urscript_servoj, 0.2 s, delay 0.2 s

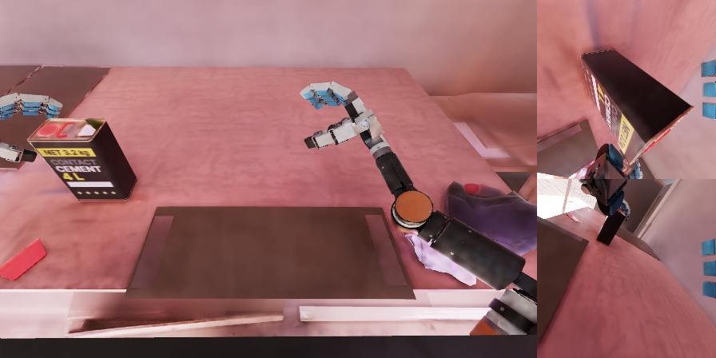R joints 140 -90 34 56 -82 -31 -15, 659 -117 250, 3 83 -56, -98 14 15, 137, tips -101 -35 149, -160 -195 131, -132 -216 127, -103 -234 125. L joints -140 -24 -30 48 -30 45 87, 650 594 215, 9 -72 -69, 98 19 -8, 141, tips -104 36 147, -154 201 130, -125 219 128, -94 233 127. Torso joints 495. Base. Head 0 47. Camera 128 1 642, 68 -1 -73, -1 -100 1
servoj([2.4361, -1.5717, 0.5994, 0.9814, -1.4238, -0.5448, -0.2645]) # right
rq_move(9) # right
set_thumb([-0.101, -0.035, 0.149]) # right
set_index([-0.160, -0.195, 0.131]) # right
set_middle([-0.132, -0.216, 0.127]) # right
set_ring([-0.103, -0.234, 0.125]) # right
servoj([-2.4487, -0.4251, -0.5238, 0.8338, -0.5258, 0.7932, 1.5233]) # left
rq_move(6) # left
set_thumb([-0.104, 0.036, 0.147]) # left
set_index([-0.154, 0.201, 0.130]) # left
set_middle([-0.125, 0.219, 0.128]) # left
set_ring([-0.094, 0.233, 0.127]) # left
set_torso([0.495])
set_base([0.000, 0.000, 0.0000])
set_head([-0.0010, 0.8199])

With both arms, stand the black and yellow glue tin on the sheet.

rq_move(4) # right
set_thumb([-0.101, -0.036, 0.149]) # right
set_index([-0.159, -0.195, 0.131]) # right
set_middle([-0.132, -0.215, 0.127]) # right
set_ring([-0.103, -0.233, 0.125]) # right
servoj([-2.3797, -0.4812, -0.5563, 0.7829, -0.5719, 0.8401, 1.5479]) # left
rq_move(5) # left
set_thumb([-0.104, 0.037, 0.147]) # left
set_index([-0.154, 0.200, 0.130]) # left
set_middle([-0.125, 0.218, 0.128]) # left
set_ring([-0.094, 0.233, 0.128]) # left
set_base([0.000, 0.000, 0.0003])
set_head([0.0003, 0.8173])
